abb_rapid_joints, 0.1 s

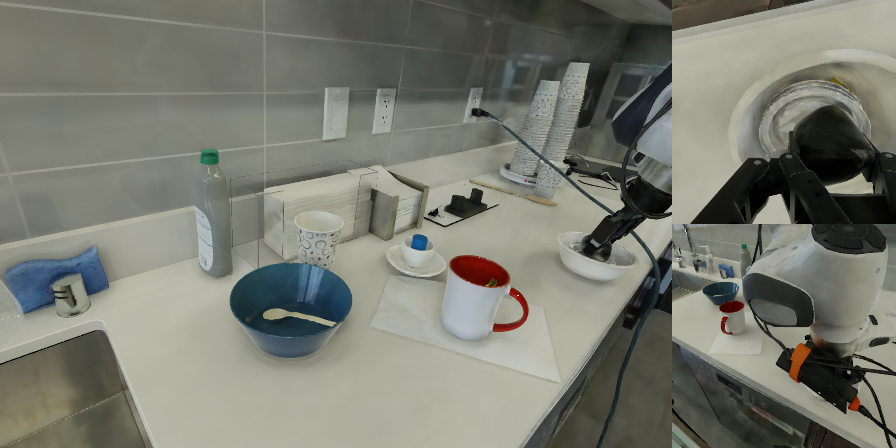R joints -33 8 -14 -141 41 159 -73, 360 -380 56, 30 -3 -95, 17 99 2, 47. Camera 220 506 393, 67 -61 -43, -64 -76 8
MoveAbsJ [-33.1,8.2,-13.8,-141.4,40.5,158.8,-72.8], vmax, fine, tool0;
g_MoveTo 47.2;

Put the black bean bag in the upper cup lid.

MoveAbsJ [-33.7,9.4,-12.8,-140.5,43.8,160.2,-76.1], vmax, fine, tool0;
g_MoveTo 7.4;
